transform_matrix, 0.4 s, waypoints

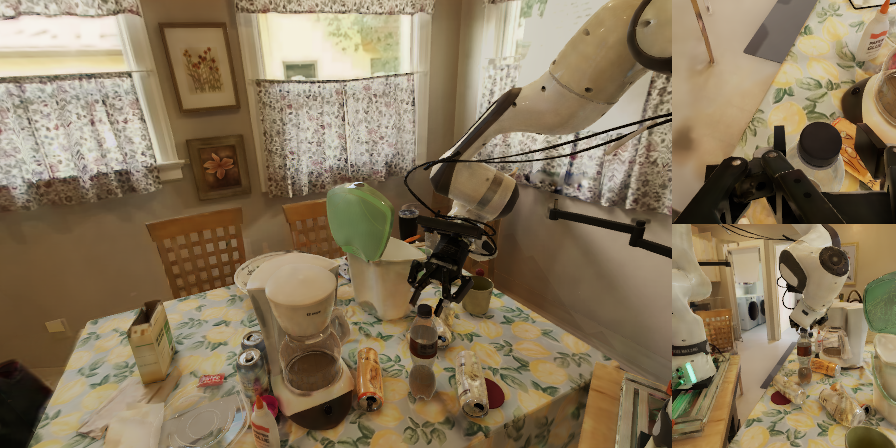R 432 1 246, 1 80 -60, 100 -2 -1, 55. Camera 156 550 687, 64 -67 -37, -74 -67 -7
matrix: 0.022 1.000 0.013 0.432 0.603 -0.023 0.797 0.001 0.797 -0.009 -0.604 0.246; gripper: 0.055

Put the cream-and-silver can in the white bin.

matrix: 0.014 1.000 0.018 0.433 0.605 -0.023 0.796 -0.002 0.796 0.000 -0.605 0.250; gripper: 0.060
